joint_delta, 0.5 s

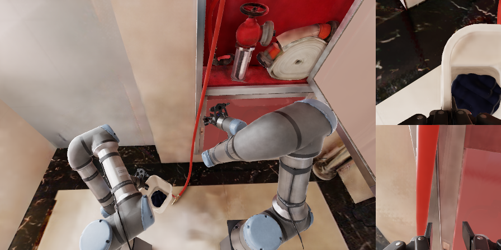R joints -67 -114 -131 30 91 0, 616 -164 747, 74 34 -58, 41 -91 -1, 40. L joints -59 -176 -126 36 73 62, 399 284 239, 22 -21 -95, -53 -84 6, 5. Camera -87 -44 1570, 62 0 -79, -3 -100 -2

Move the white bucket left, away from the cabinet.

R500492502506504492499 L644545594294493725495
